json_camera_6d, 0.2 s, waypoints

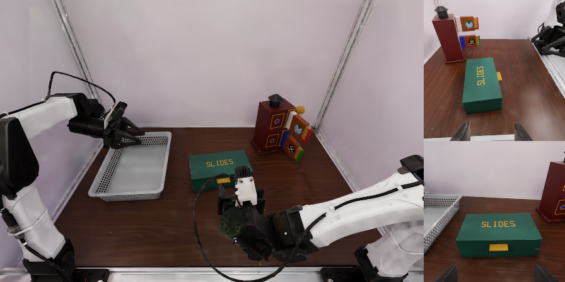R 64 130 566, -19 -49 85, 98 -10 16, 70. L -235 -13 645, 96 21 19, 2 63 -77, 42. Camera 659, 0 -77 -63
{"right": {"position": [0.064, 0.130, 0.566], "rotation": [-0.004, -0.866, -0.499, 0.983, -0.096, 0.159], "gripper": 0.070}, "left": {"position": [-0.235, -0.013, 0.645], "rotation": [0.287, -0.745, -0.602, 0.015, 0.632, -0.775], "gripper": 0.042}}

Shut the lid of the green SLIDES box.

{"right": {"position": [0.068, 0.128, 0.563], "rotation": [-0.032, -0.874, -0.485, 0.985, -0.111, 0.134], "gripper": 0.069}, "left": {"position": [-0.234, -0.013, 0.645], "rotation": [0.287, -0.745, -0.602, 0.015, 0.632, -0.775], "gripper": 0.042}}
